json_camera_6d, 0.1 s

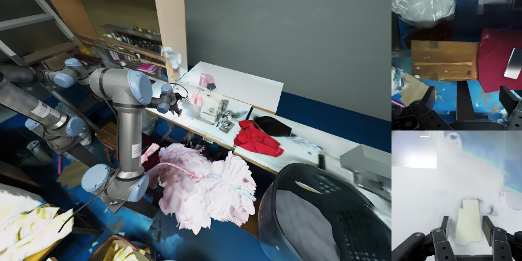R -168 -139 1180, 9 46 88, 90 34 -26, 49. L -765 -228 1082, -1 62 79, 88 38 -29, 87. Camera 855, 1 -62 -79
{"right": {"position": [-0.168, -0.139, 1.180], "rotation": [0.421, -0.821, 0.386, 0.903, 0.339, -0.263], "gripper": 0.049}, "left": {"position": [-0.765, -0.228, 1.082], "rotation": [0.478, -0.688, 0.546, 0.878, 0.379, -0.292], "gripper": 0.087}}

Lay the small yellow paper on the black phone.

{"right": {"position": [-0.168, -0.137, 1.183], "rotation": [0.421, -0.821, 0.387, 0.903, 0.339, -0.263], "gripper": 0.049}, "left": {"position": [-0.765, -0.228, 1.082], "rotation": [0.477, -0.690, 0.545, 0.879, 0.378, -0.291], "gripper": 0.088}}
